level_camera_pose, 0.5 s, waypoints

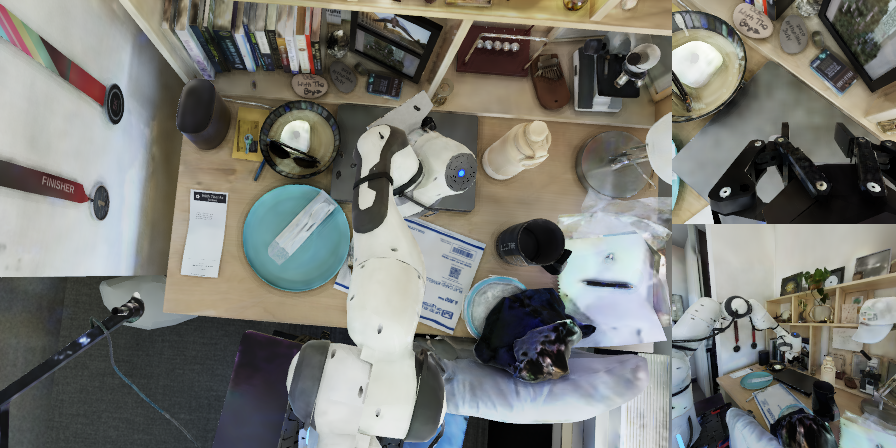R 131 1166 329, -25 85 47, 84 -5 54, 57. Camera 1285, 0 100 9, 100 0 0
R533792332475585547584495554057

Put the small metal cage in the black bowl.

R567791344483572568597498526056
